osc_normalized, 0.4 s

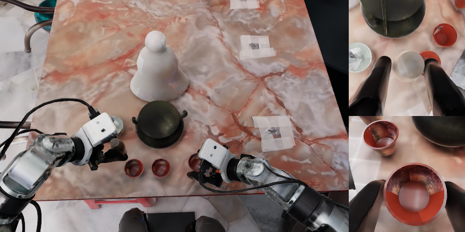R 249 -72 384, 34 68 -66, 89 -46 -2, 49. L 276 116 450, 28 -51 -82, -86 -51 2, 35. Camera 76 -11 1059, 41 -1 -91, -3 -100 0

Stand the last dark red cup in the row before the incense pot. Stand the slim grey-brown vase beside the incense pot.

[-0.006, 0.056, -0.026, -0.004, 0.004, 0.024, 0.16, -0.005, -0.030, 0.005, 0.005, 0.004, -0.031, 0.54]
